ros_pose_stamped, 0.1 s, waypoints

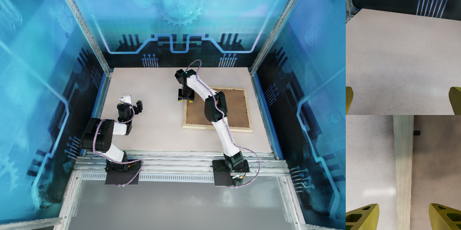R 422 -63 60, 2 0 -100, -7 -100 0, 47. L 381 293 100, 93 8 -36, 11 -99 6, 93. Camera -184 0 955, 49 2 -87, 1 -100 -2
right_pose: {position: {x: 0.4217, y: -0.0634, z: 0.0600}, orientation: {x: 0.999, y: -0.035, z: 0.008, w: 0.000}}
right_gripper: {position: 0.0472}
left_pose: {position: {x: 0.3815, y: 0.2933, z: 0.0999}, orientation: {x: -0.822, y: -0.061, z: -0.566, w: 0.007}}
left_gripper: {position: 0.0930}

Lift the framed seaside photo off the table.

right_pose: {position: {x: 0.4217, y: -0.0634, z: 0.0380}, orientation: {x: 0.999, y: -0.035, z: 0.007, w: 0.000}}
right_gripper: {position: 0.0458}
left_pose: {position: {x: 0.3815, y: 0.2933, z: 0.1000}, orientation: {x: -0.822, y: -0.061, z: -0.566, w: 0.007}}
